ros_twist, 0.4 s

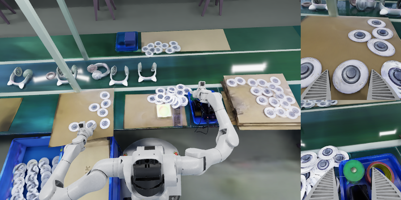R 673 -404 131, 62 -6 -78, -12 -99 -2, 87. L 446 495 27, 71 12 -69, 16 -99 0, 100. Camera -194 -31 1414, 53 1 -85, -2 -100 -3

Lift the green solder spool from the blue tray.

right_twist: {linear: {x: 0.036, y: -0.010, z: -0.060}, angular: {x: -0.02, y: 0.01, z: 0.00}}
right_gripper: {position: 0.088}
left_twist: {linear: {x: -0.005, y: -0.002, z: 0.084}, angular: {x: 0.00, y: 0.00, z: 0.00}}
left_gripper: {position: 0.101}
